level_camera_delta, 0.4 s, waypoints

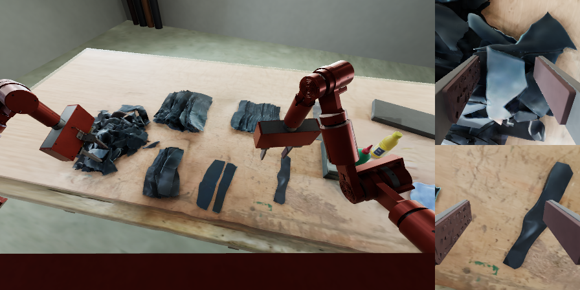R 190 520 375, 0 99 15, 100 -1 7, 68. L -429 558 412, 19 97 13, -8 14 -99, 48. Base. Head 0 52. Camera 616, 0 78 63, 100 0 0

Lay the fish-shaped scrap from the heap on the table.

R500500500500500500501 L500501503500501500477 B500500500 E500499
